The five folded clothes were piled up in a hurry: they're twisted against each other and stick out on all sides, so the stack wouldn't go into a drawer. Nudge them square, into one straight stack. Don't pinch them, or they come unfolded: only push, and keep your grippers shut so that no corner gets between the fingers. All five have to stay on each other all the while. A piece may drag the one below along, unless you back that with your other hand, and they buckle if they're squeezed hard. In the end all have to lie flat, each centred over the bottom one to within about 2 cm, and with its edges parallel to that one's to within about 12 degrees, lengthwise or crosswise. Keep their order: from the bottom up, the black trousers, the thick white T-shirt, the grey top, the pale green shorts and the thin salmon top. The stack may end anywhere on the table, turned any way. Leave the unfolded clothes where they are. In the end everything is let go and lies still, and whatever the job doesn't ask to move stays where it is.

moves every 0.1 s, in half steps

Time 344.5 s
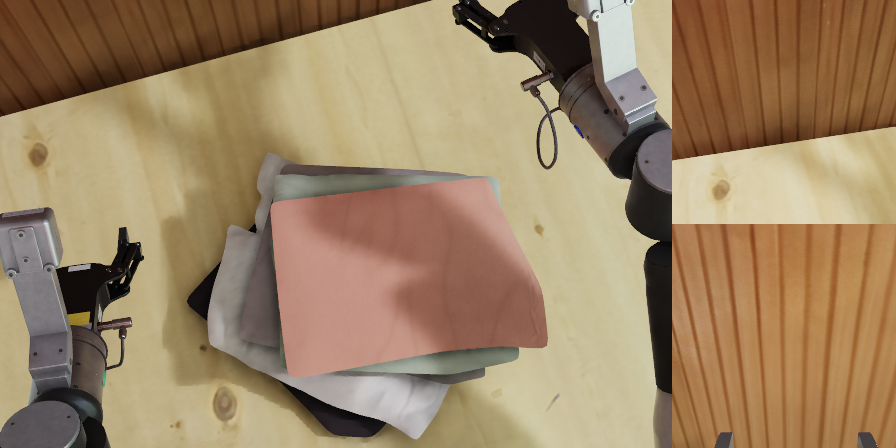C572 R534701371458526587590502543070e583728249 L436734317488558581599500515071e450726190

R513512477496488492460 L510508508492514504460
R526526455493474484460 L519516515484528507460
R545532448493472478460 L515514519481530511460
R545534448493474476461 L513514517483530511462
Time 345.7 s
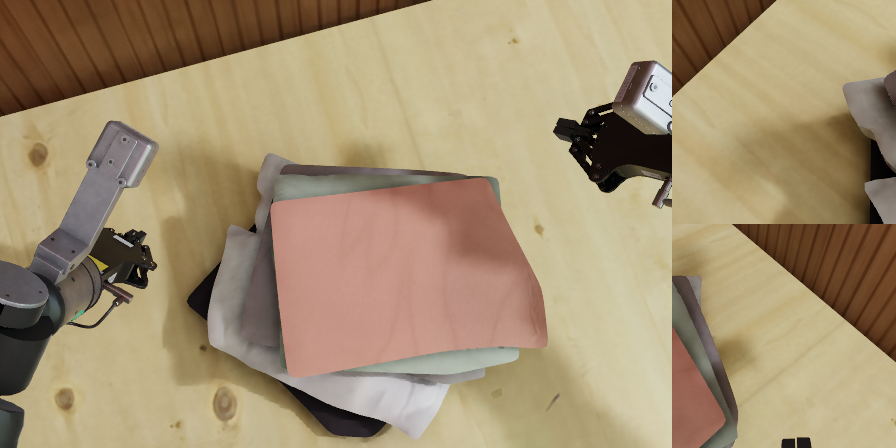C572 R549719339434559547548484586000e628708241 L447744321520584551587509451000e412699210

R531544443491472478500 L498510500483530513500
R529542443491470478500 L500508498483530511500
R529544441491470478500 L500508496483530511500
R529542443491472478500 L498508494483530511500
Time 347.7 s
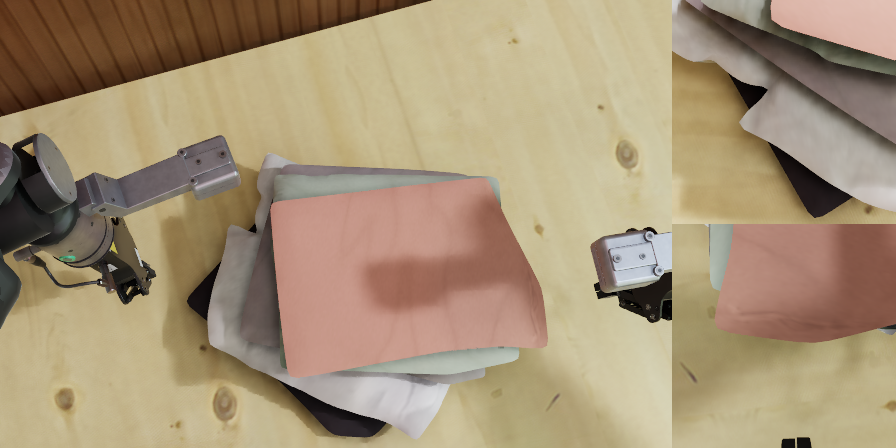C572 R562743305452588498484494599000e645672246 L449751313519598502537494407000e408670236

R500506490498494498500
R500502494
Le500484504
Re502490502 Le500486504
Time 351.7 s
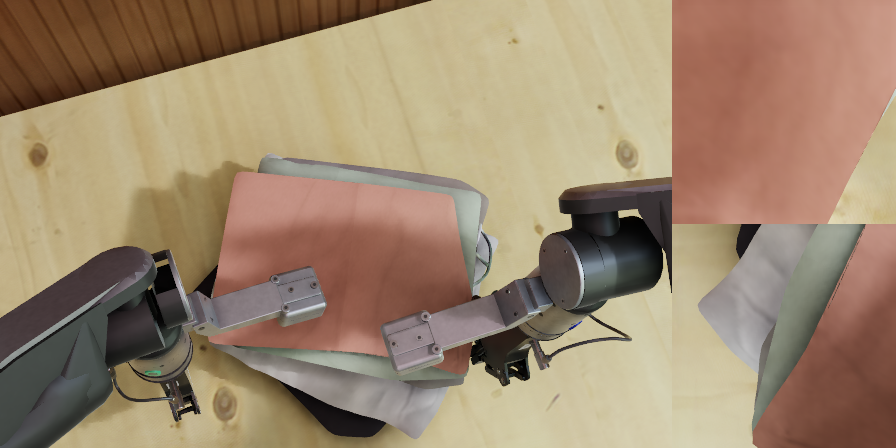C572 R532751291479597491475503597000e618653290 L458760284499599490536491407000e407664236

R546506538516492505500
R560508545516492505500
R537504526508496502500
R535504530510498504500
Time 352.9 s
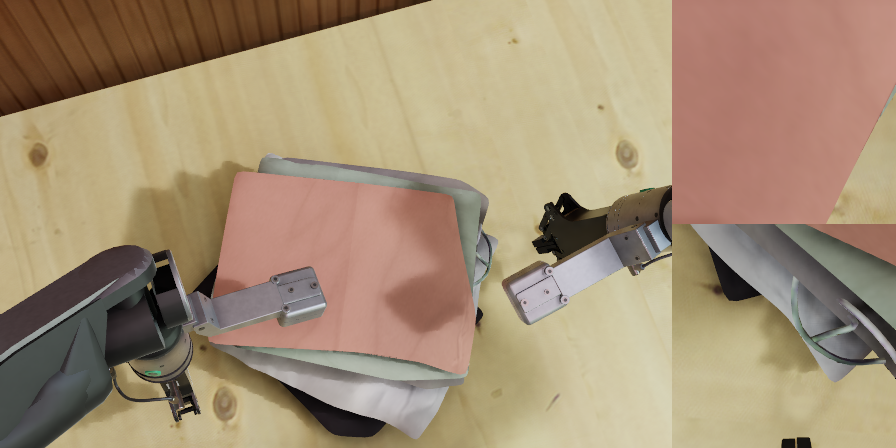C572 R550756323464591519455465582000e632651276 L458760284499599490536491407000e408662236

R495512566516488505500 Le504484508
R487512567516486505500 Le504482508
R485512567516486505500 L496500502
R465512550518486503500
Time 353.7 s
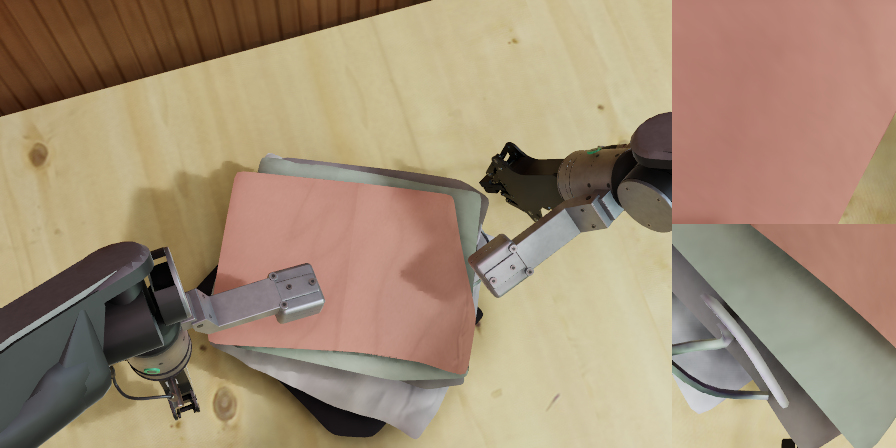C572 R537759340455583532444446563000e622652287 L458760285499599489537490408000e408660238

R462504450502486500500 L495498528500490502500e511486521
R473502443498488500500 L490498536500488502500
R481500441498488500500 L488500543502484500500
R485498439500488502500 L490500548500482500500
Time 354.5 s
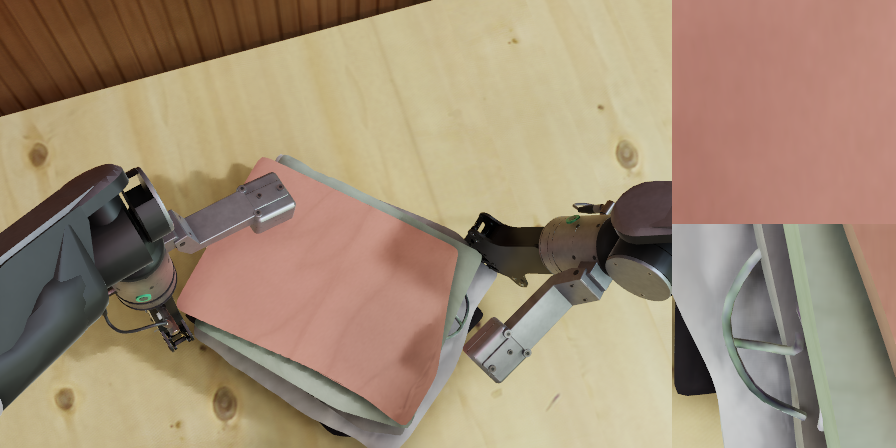C572 R531760321451584526435446554000e623652286 L454760300500599489555491417000e414659246

R499500482 L499500514500494500500
R501500482500498502500 L499500516500494500500e511486515
R501500480 L499500518500494500500e513482517
R501500482498496500500 L493498518502496502500
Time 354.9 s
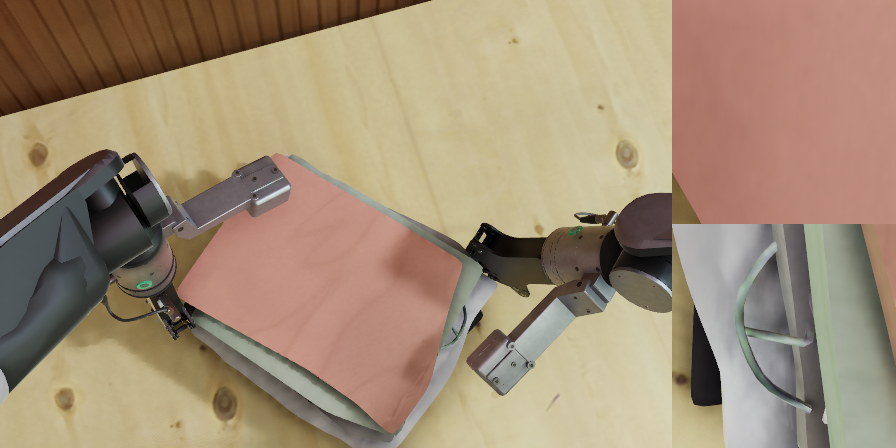C572 R531760318451583525435445553000e624652286 L454760303501599489558491419000e416658249

R501498484 L495500518502494500500
R501498484 L497500516500494500500
R501500482500498502500 L497500514500494500500e513486515
R501500488 L500500508e511482513
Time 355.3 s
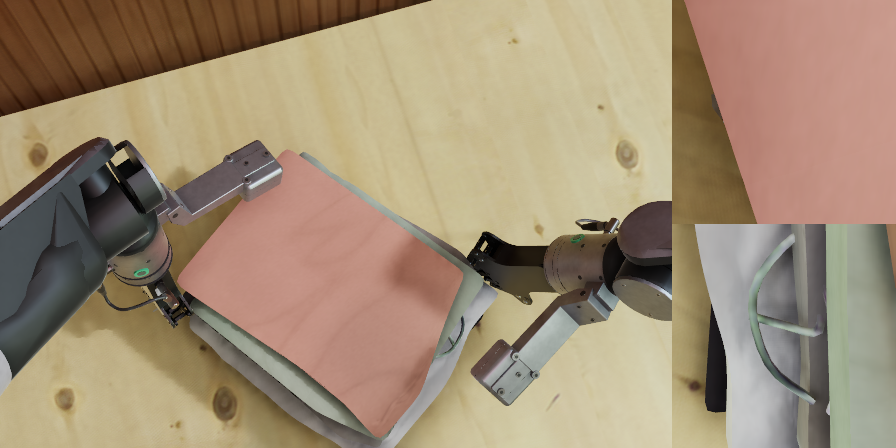C572 R531760316450583525434445551000e625652285 L453760306502599489562490422000e417657250

R500500492 L498498506
R498500494
R498500494
R498500494
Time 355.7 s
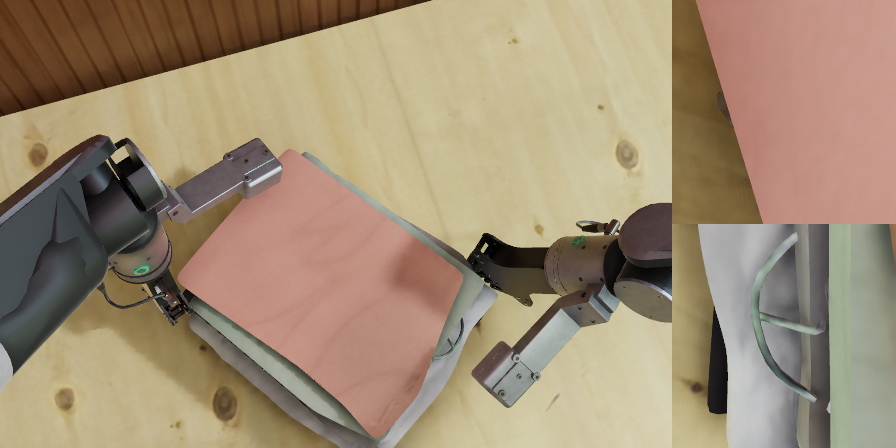C572 R531760316450583525434445551000e625652285 L453760306502599490562491422000e418656251

R500500496
R500500496
hold
hold
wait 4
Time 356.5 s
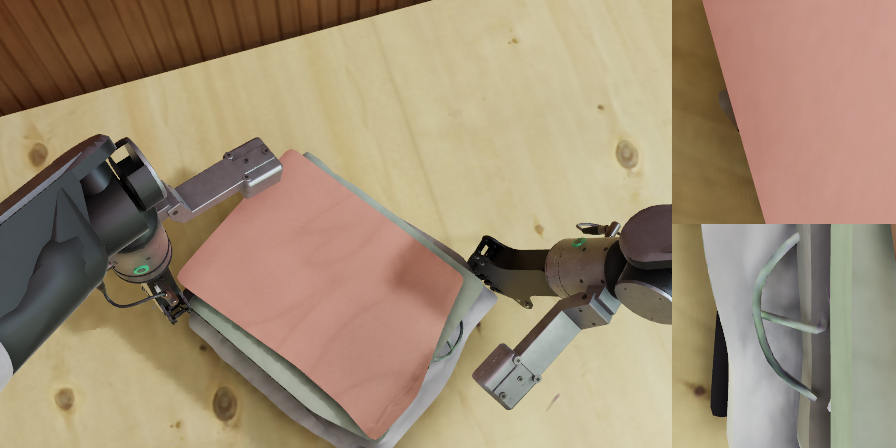C572 R531760315450583524434445552000e625652284 L453760306502599490562491422000e417655250

R521490519488500501500 L478492491502504496500
R542482536478500501500 L455484482504506494500
R542484548488504499500 L455486482502502496500
R536470546486504503500 L469472488502502494500
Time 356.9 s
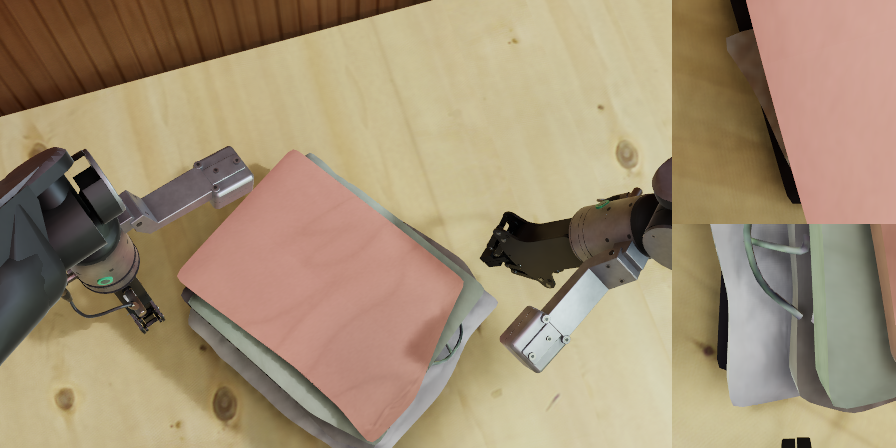C572 R536757319449585514434451557000e627651282 L447758304504600492559491420000e414653246

R538456540474502505500 L472458493502504490500
R543444556474504505500 L468448498503502488500
R543444554474504507500 L468448498503502488500
R528468537486502503500 L478468501502502494500
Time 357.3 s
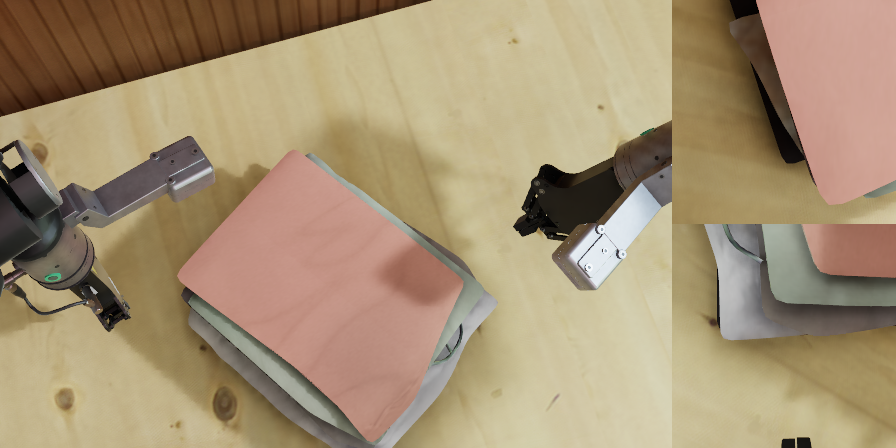C572 R544748324445583494436462567000e629649280 L443749303513599493555487418000e410647239

R511490525 L488490501
R502498506
R502500506
R502500506
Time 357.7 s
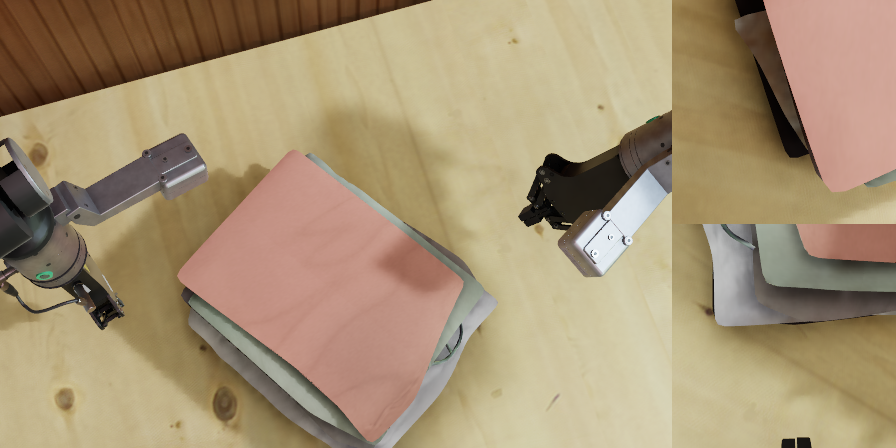C572 R545747326445583494436463568000e628648281 L442747304513599493555487418000e409646238

R502500506
hold
hold
hold
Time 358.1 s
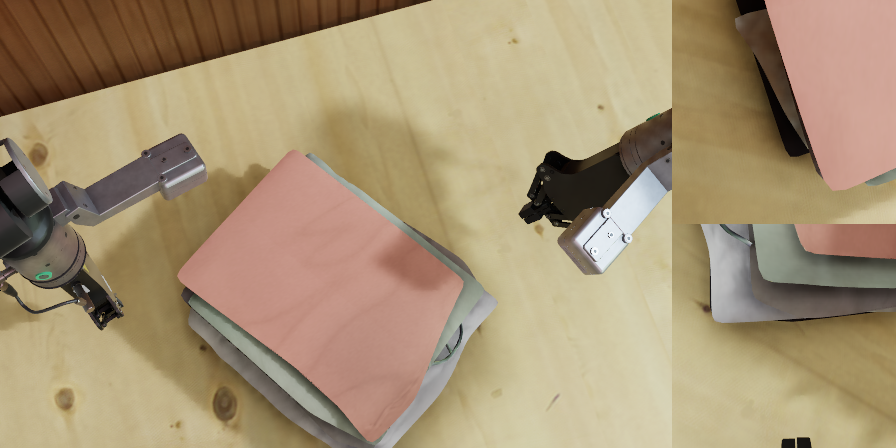C572 R545746327445583494436463568000e628648281 L441747304513599493555487418000e409646238

hold
hold
hold
hold
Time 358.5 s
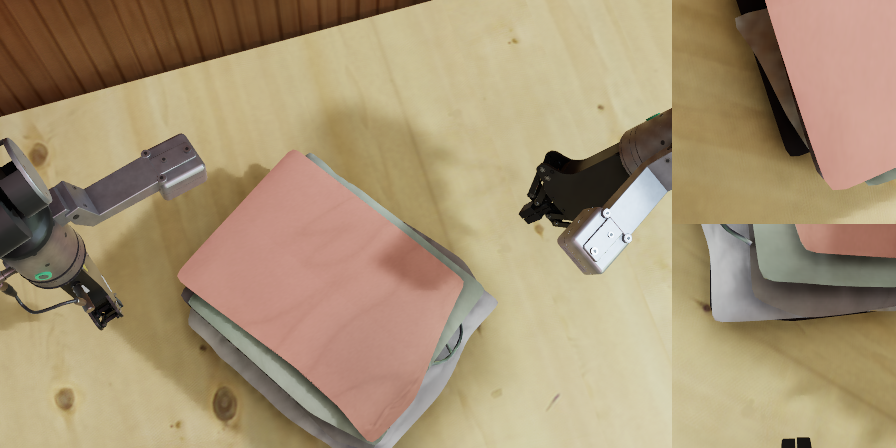C572 R545746327445583494436463568000e628648281 L441747304513599493555487418000e409646238

hold
hold
hold
hold
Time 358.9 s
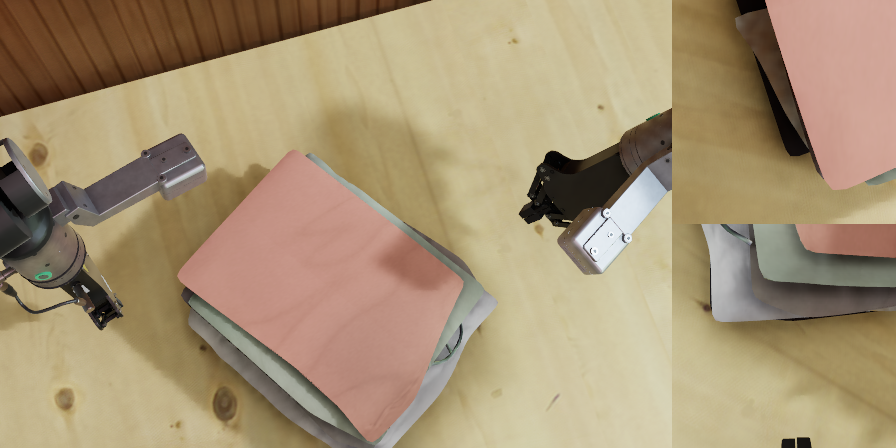C572 R545747327445583494436463568000e628648281 L441747304513599493555487418000e409646238

hold
hold
hold
hold
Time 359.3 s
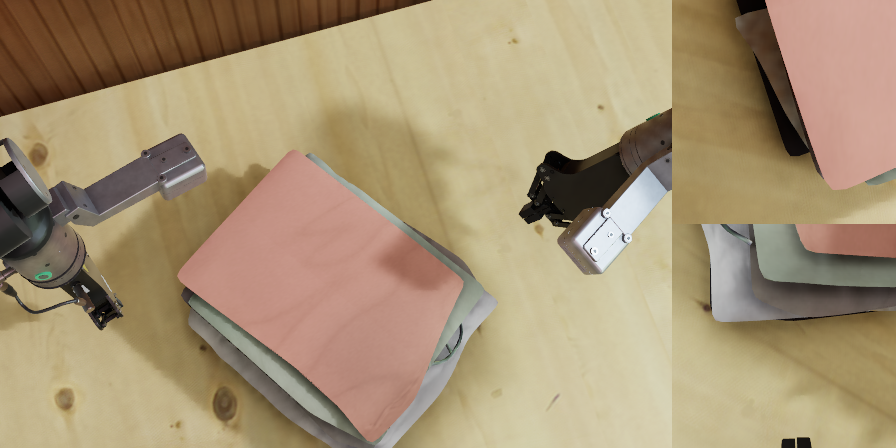C572 R545747327445583494436463568000e628648281 L441747304513599493555487418000e409646238

done
